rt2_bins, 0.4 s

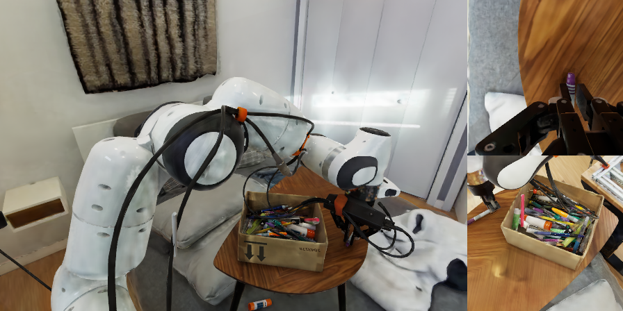R 572 -300 20, -3 -1 -100, 13 99 -1, 9. Camera -60 -333 586, 73 52 -45, 57 -82 -3

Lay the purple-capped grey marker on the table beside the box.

0 128 128 127 128 128 127 255
